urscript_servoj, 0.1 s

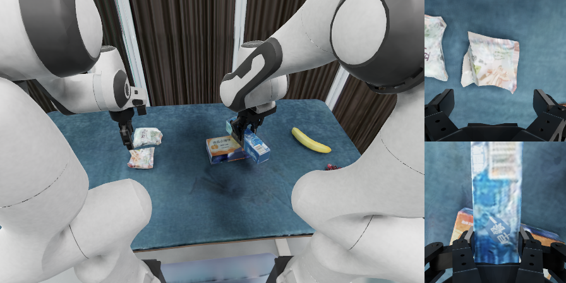R joints -41 0 58 -143 -3 141 126, 442 -117 143, -1 -4 -100, -48 88 -3, 42. L joints 29 -6 -23 -150 -4 145 41, 429 299 141, 0 0 -100, -98 -22 0, 85. Camera -205 21 749, 71 -1 -70, -2 -100 0
servoj([-0.7075, 0.0019, 1.0056, -2.4895, -0.0593, 2.4616, 2.2066]) # right
rq_move(128) # right
servoj([0.5073, -0.1026, -0.4086, -2.6141, -0.0616, 2.5235, 0.7166]) # left
rq_move(1) # left

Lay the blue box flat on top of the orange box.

servoj([-0.6413, 0.2485, 0.9654, -2.3126, -0.3058, 2.3792, 2.4256]) # right
rq_move(127) # right
